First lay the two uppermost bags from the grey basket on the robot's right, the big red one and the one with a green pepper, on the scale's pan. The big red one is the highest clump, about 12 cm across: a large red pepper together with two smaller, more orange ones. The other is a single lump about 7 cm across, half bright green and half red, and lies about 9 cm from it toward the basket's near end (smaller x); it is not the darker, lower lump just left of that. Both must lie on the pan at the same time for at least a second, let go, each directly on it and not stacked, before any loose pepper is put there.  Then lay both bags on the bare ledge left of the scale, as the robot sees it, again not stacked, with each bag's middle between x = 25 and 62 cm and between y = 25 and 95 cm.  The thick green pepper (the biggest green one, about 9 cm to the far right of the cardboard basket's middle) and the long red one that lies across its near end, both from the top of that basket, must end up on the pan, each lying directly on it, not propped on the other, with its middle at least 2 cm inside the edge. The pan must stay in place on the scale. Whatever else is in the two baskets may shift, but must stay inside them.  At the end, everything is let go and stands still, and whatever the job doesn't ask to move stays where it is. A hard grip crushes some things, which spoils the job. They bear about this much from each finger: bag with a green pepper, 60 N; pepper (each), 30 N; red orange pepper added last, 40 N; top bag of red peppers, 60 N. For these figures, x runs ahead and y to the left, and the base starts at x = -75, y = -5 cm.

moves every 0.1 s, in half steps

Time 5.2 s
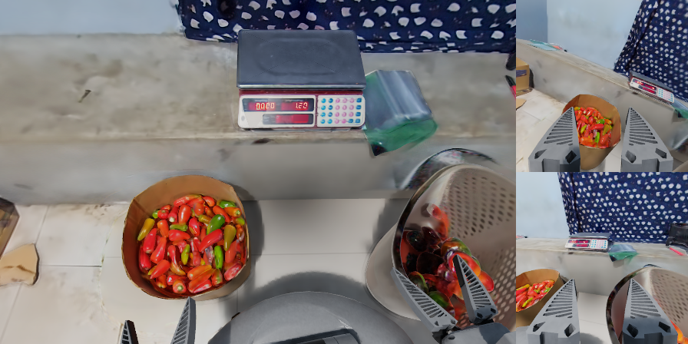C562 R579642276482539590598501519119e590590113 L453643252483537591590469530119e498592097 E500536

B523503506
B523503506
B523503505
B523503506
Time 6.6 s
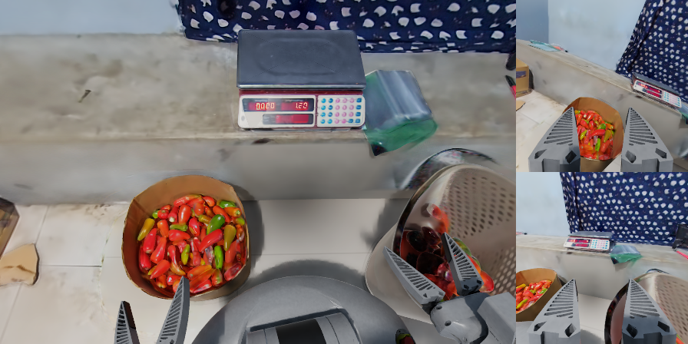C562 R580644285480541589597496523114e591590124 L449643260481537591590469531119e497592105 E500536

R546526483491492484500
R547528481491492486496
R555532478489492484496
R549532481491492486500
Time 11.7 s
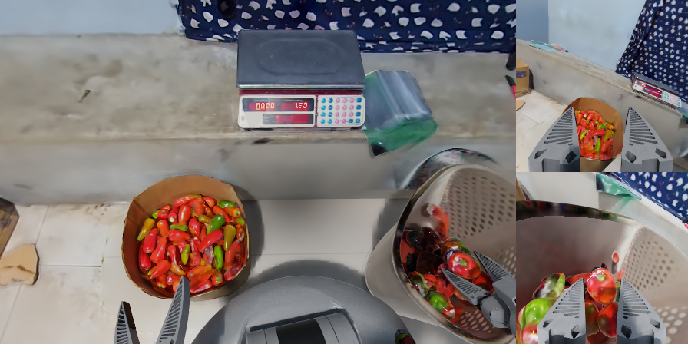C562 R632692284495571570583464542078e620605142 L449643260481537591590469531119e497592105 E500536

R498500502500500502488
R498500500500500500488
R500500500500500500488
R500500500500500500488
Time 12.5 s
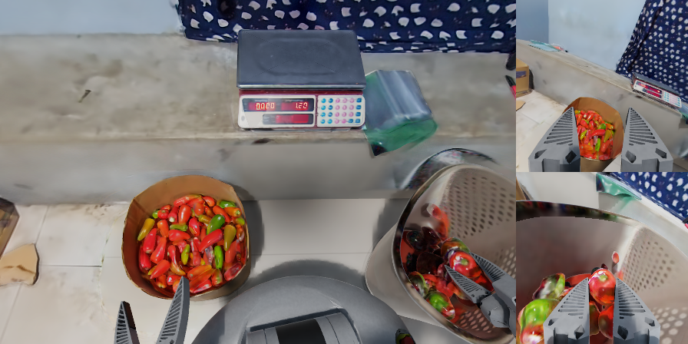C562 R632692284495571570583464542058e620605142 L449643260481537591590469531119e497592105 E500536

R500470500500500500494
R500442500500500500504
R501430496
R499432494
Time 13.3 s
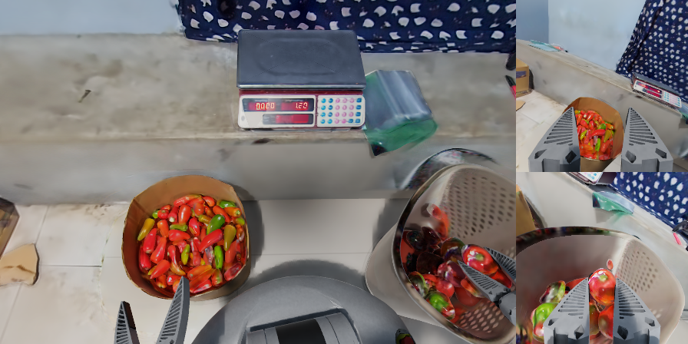C562 R631678284495571570583464542058e622602140 L449643260481537591590469531119e497592105 E500536

hold
hold
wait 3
R484466517500494510500
R467432534498488522500
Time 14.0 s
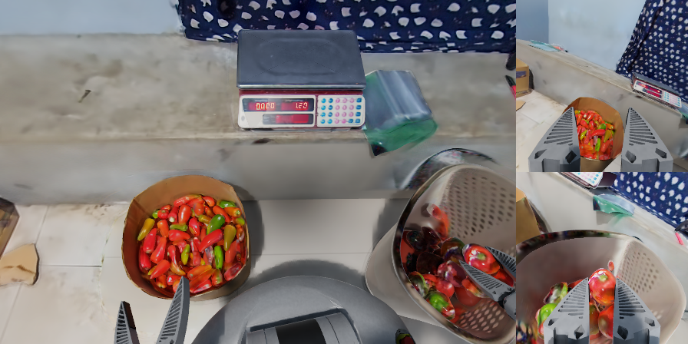C562 R630674285489572569584469545058e624602142 L449643260481537591590469531119e497592105 E500536

R456416548500486522500
R451418552502488523500
R448422555504490523500
R450426557504490521500
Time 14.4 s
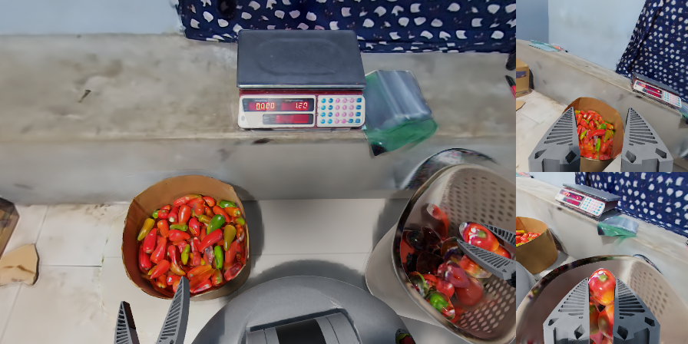C562 R619658294472568568584484551058e631606153 L449643260481537591590469531119e497592105 E500536

R447430561502492519500
R445432563503494517500
R440436566505496515500
R440440568507496516500
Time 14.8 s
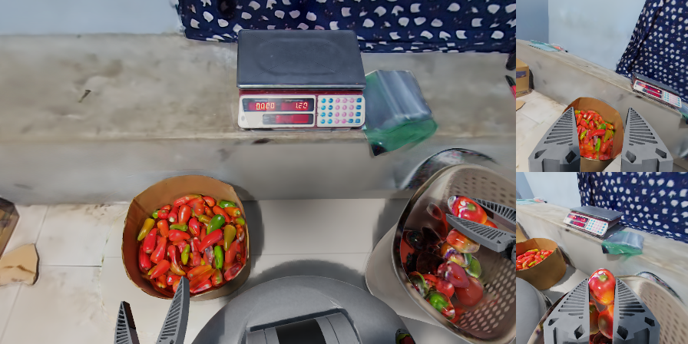C562 R607645305461563567583494555058e636612168 L449643260481537591590469531119e497592105 E500536

R443452562508498514500
R450460557506500509500
R456466548504502509500
R454468548505502507500
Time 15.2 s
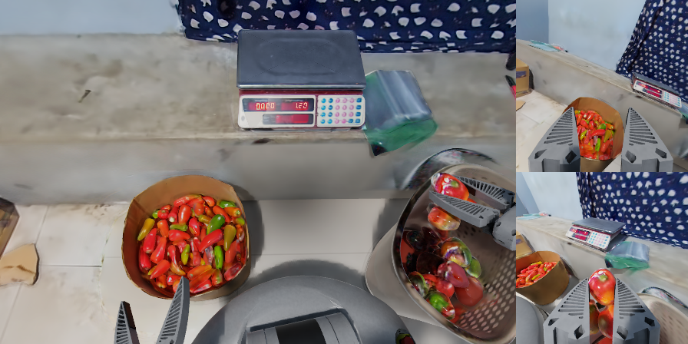C562 R597639315457558569584499554058e635618180 L449643260481537591590469531119e497592105 E500536

R449470551507502507500
R452470548507502507500
R452472550507504505500
R447474551507504505500e487516555
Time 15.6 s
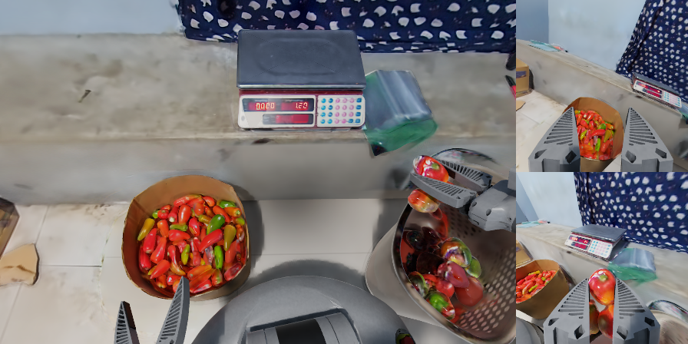C562 R587635324456554572585501552058e632623191 L449643260481537591590469531119e497592105 E500536

R450472547507504505500e491510547
R455476550507504505500
R451476552507504505500
R454476550505506505500
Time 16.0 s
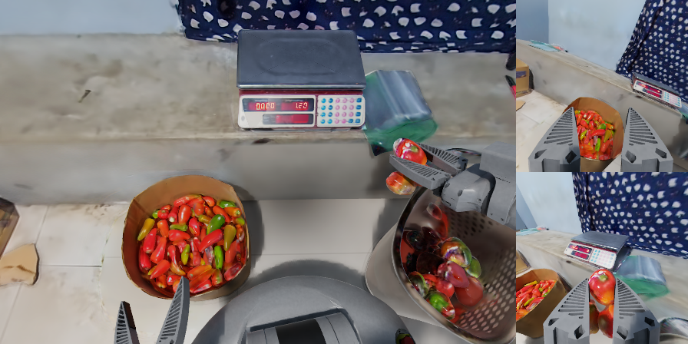C562 R577632333456550575587502550058e628626200 L449643260481537591590469531119e497592105 E500536

R454474550505506505500
R449472553507506507500e487504546
R452474550507504507500e497496538
R457474551507506504500
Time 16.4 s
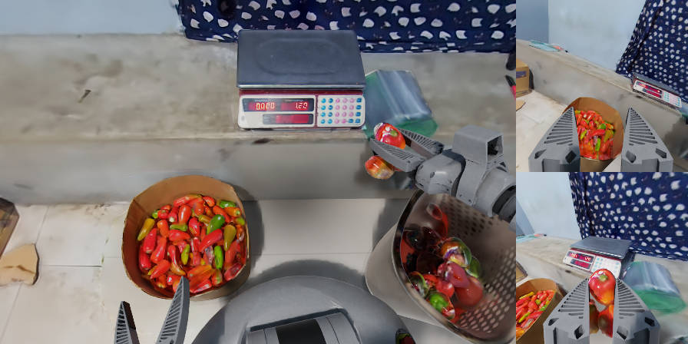C562 R567630342457546577588504547058e624628209 L449643260481537591590469531119e497592105 E500536

R453472554507506505500
R452470550507504505500e477502544
R454472550507506505500e479498547
R451470554507508505500
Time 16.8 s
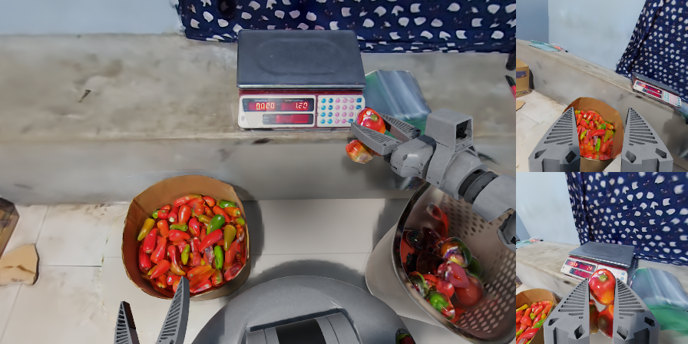C562 R557627351459543580590505543058e617629218 L449643260481537591590469531119e497592105 E500536

R454470550505506505500
R451468552505506505500
R449474553504508503500e463494554
R455474550504508501500e470490551
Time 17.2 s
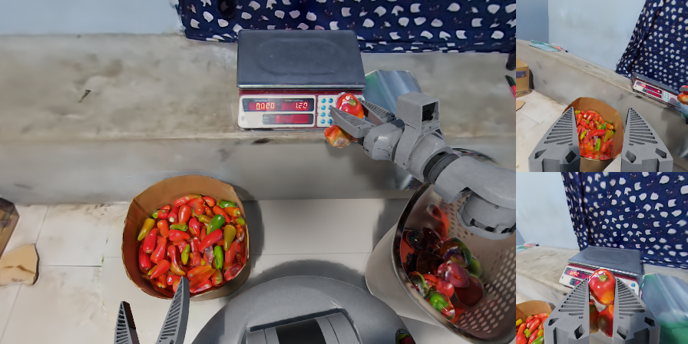C562 R546625359461542582592507539058e608630228 L449643260481537591590469531119e497592105 E500536

R455466552506508503500
R449470553504510503500
R454470550504510503500
R454470550502510500500
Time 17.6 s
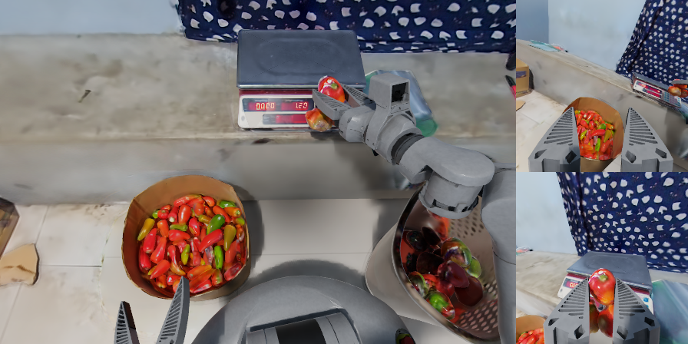C562 R537622368466541585594507534058e598628237 L449643260481537591590469531119e497592105 E500536

R449476551500512498500e440476557
R448474547498510498500e445472552
R450468549498510498500
R445470550496512497500
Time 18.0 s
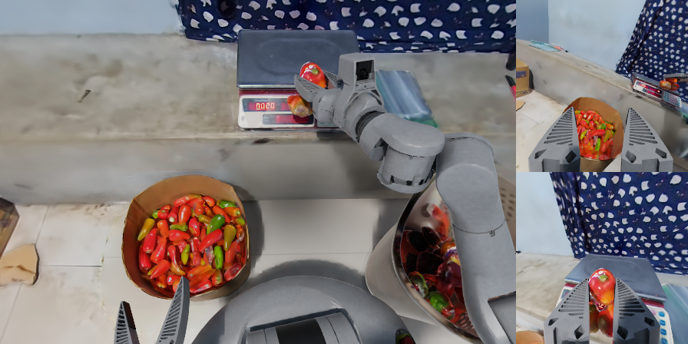C562 R527620377474544586596506526058e585623246 L449643260481537591590469531119e497592105 E500536

R446476545497512495500
R446474545497512495500
R444476546497512495500
R446474545497512495500e404446524
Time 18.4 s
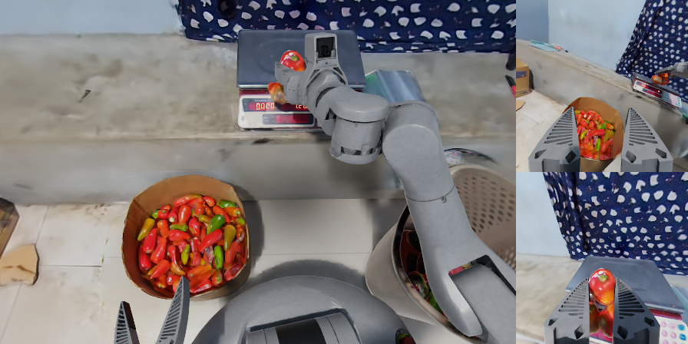C562 R517618385483548586598503518058e569614254 L449643260481537591590469531119e497592105 E500536

R450478549497512495500e406440520
R441490550494510497500
R452488546498508498500
R474496550
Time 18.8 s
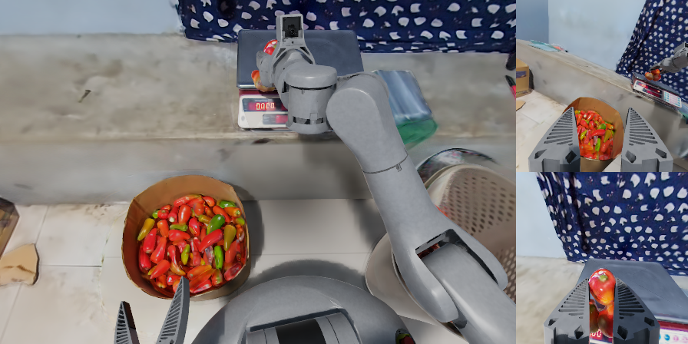C562 R507619394489552585599501512057e555604258 L449643260481537591590469531119e497592105 E500536

R489510555
R504506542e483478505
R506502534e483480503
R495512527
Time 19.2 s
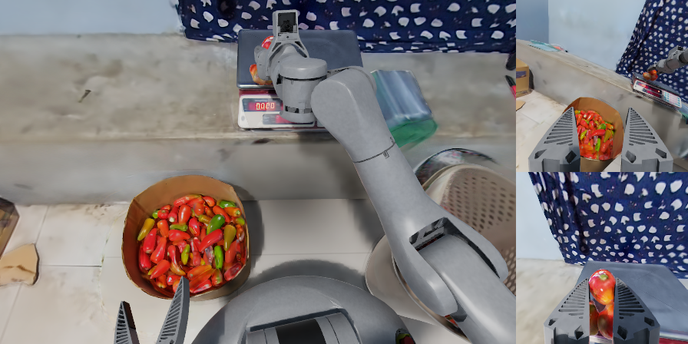C562 R507622402490551585599501511057e553599259 L449643260481537591590469531119e497592105 E500536

R498506522
R497508518
R496510520
R496510520
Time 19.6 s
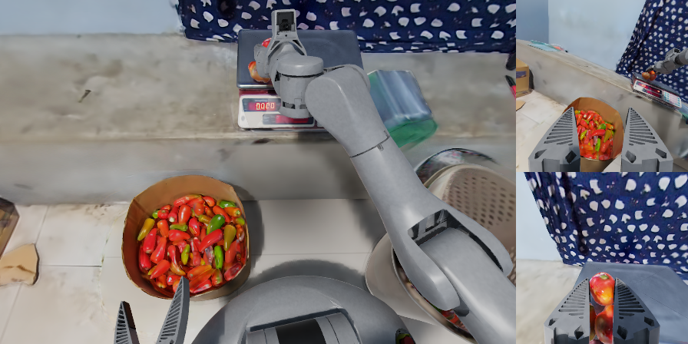C562 R507624406490551585599501511056e552596261 L449643260481537591590469531119e497592105 E500536

R498504512
R496502509500500498504
R496502511
R496502511
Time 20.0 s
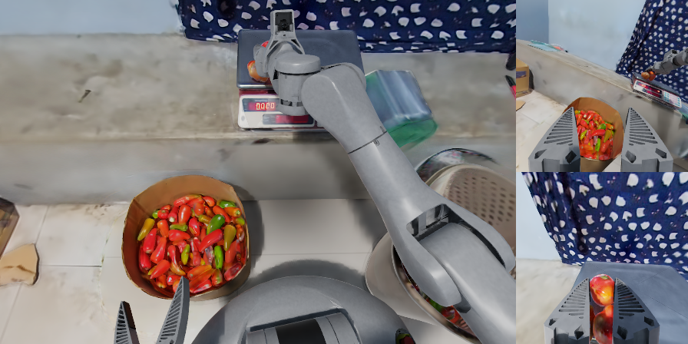C562 R506626408490552585599501511056e552594262 L449643260481537591590469531119e497592105 E500536

R498500512
R499500514
R498500512
R498498508
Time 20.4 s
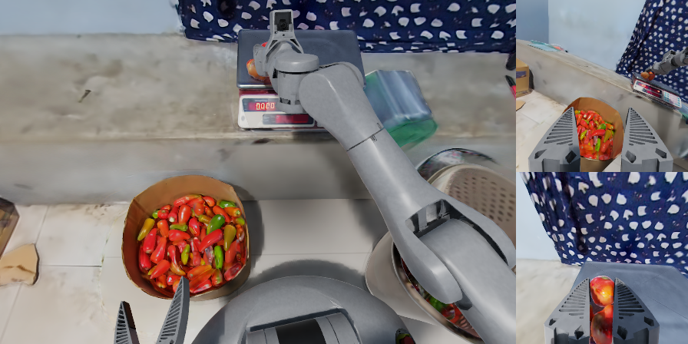C562 R506627409490552585599501511055e551593262 L449643260481537591590469531119e497592105 E500536

R499496504
R499496504
R499496504
R501494504
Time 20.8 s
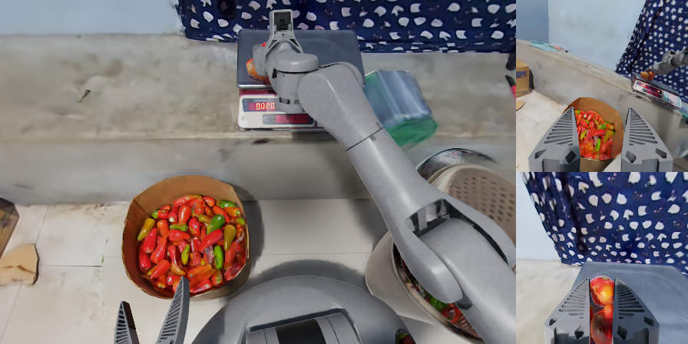C562 R506627409490552585599501511055e551592262 L449643260481537591590469531119e497592105 E500536

R502494502
R502496502
R502496502
R502496502
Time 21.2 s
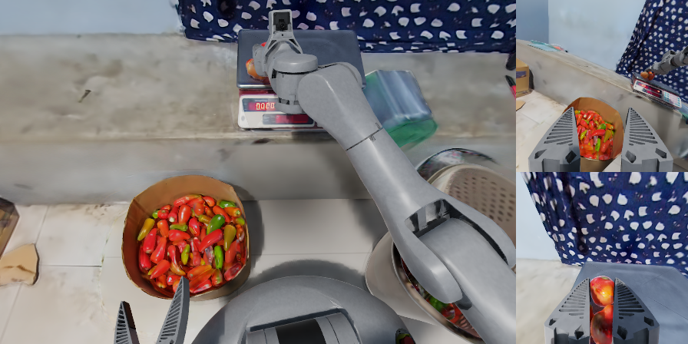C562 R506627410490551585599500511055e551592262 L449643260481537591590469531119e497592105 E500536

R502496502
R502496502
R502496502
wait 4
R500500500500500500531
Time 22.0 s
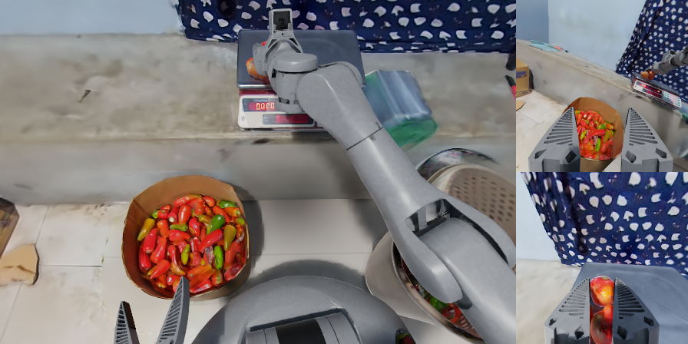C562 R506626410490551585599500511061e551592262 L449643260481537591590469531119e497592105 E500536

R500500500500500500531
R500502500500500500518
hold
hold
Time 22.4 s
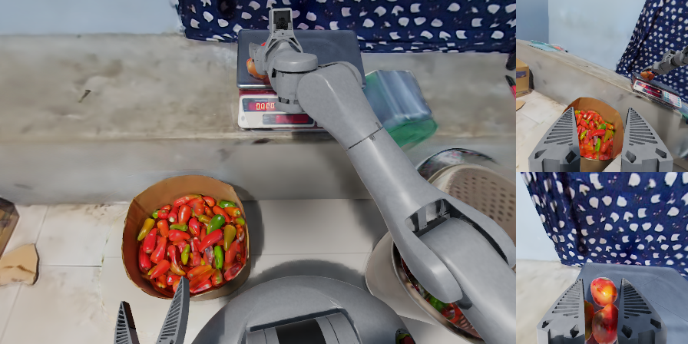C562 R506626410490551586599500511085e551592262 L449643260481537591590469531119e497592105 E500536

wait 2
R504474468506500501500
R508444438511500504500
R510450429516498513500
R514460438520496520500
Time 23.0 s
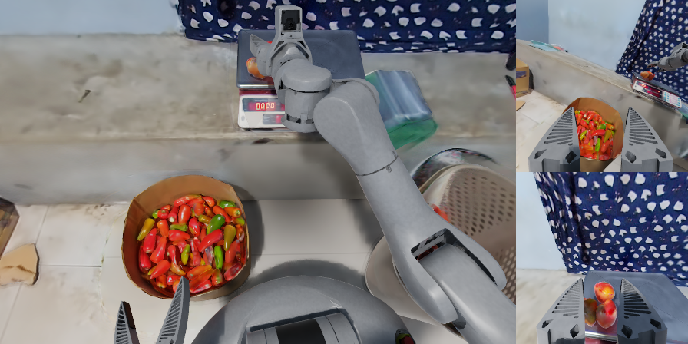C562 R507612400487540591599505512085e556606255 L449643260481537591590469531119e497592105 E500536

R525474446524498525507
R530480453525500529507e542590421
R541498449516500522506e536576421
R546514440509502516500
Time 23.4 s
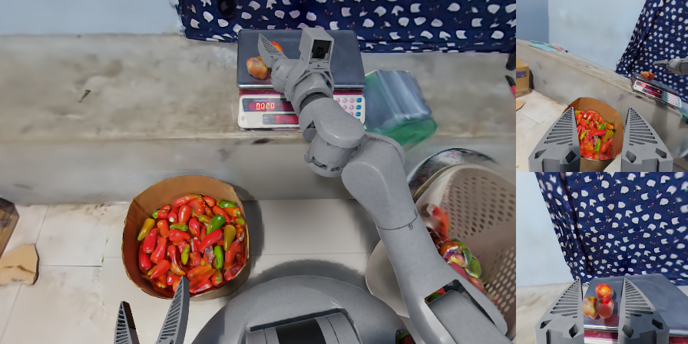C562 R513607390481523596597519515092e565623242 L449643260481537591590469531119e497592105 E500536

R546514444506502513500
R545520446502502511500
R546522444500502508500
R541522445500502508500
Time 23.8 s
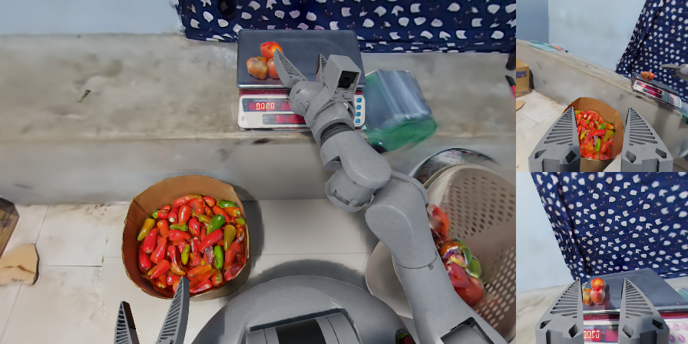C562 R521609379481518597596525514093e571631230 L449643260481537591590469531119e497592105 E500536

R546524444498502508500
R546526442497502506500
R543526445497502506500
R541530445495500505500
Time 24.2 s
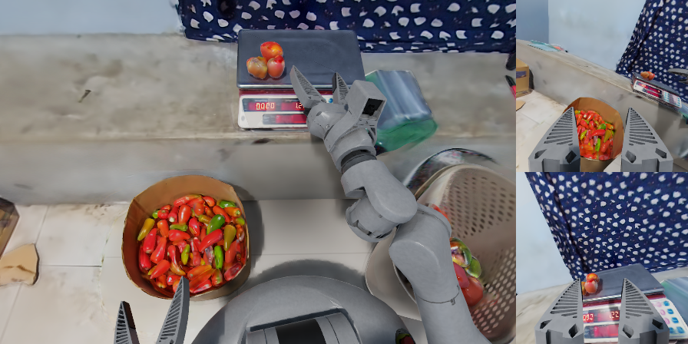C562 R530612369482518597595530512093e577636219 L449643260481537591590469531119e497592105 E500536

R544530441495500503500
R539528445495500503500
R537530444493500503500e515510436
R540530441493502503500e515508432
